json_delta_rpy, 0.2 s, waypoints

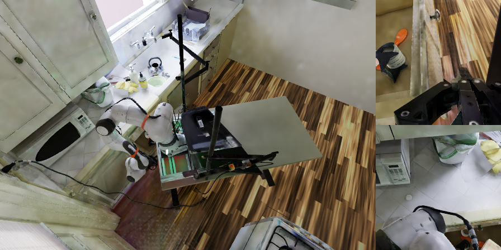R 117 -41 -242, -50 -65 -57, -66 72 -23, 1. Camera -42 619 1294, -10 -52 -85, -98 19 0

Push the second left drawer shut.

{"arm": {"position": {"x": 5.0, "y": -4.9, "z": -9.4}, "rotation": {"roll": -1.4, "pitch": 0.3, "yaw": 2.5}, "grip": 0.00}}
